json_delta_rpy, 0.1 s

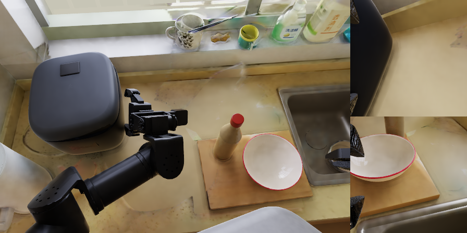R 339 -427 144, 28 64 -72, -16 -71 -69, 55. L 594 171 81, 59 45 -67, -78 10 -62, 92. Camera 149 34 821, 48 -4 -88, -8 -100 0

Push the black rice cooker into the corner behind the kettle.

{"left": {"position": {"x": -1.4, "y": 4.7, "z": -0.6}, "rotation": {"roll": 0.5, "pitch": 0.3, "yaw": 0.2}}}
